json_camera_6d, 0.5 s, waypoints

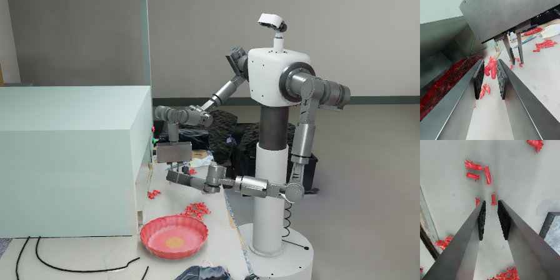R -170 181 1967, 0 94 35, 99 -5 13, 18. L -169 159 1832, -57 -10 81, 77 26 58, 18. Camera 878, 0 -94 -34
{"right": {"position": [-0.170, 0.181, 1.967], "rotation": [-0.139, -0.343, 0.929, 0.990, -0.048, 0.131], "gripper": 0.018}, "left": {"position": [-0.169, 0.159, 1.832], "rotation": [0.267, -0.961, 0.069, 0.774, 0.256, 0.579], "gripper": 0.018}}

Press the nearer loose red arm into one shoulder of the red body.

{"right": {"position": [-0.171, 0.187, 1.968], "rotation": [-0.142, -0.343, 0.929, 0.990, -0.052, 0.133], "gripper": 0.015}, "left": {"position": [-0.118, 0.117, 1.803], "rotation": [0.698, -0.714, 0.048, 0.606, 0.625, 0.493], "gripper": 0.000}}
